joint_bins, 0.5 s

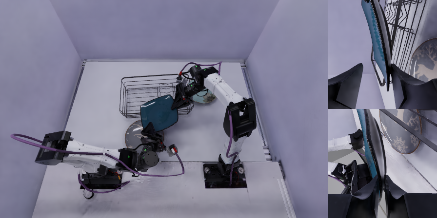R joints 20 106 91 -66 -54 16, 266 -54 199, -20 79 -58, 6 -58 -81, 6. L joints -93 71 32 11 -68 49, 156 46 190, 91 -38 -18, -26 -18 -95, 45. Camera -177 -7 962, 49 0 -87, 0 -100 0

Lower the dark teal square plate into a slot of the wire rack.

136 118 142 122 154 114 2 105 113 158 46 141 45 127
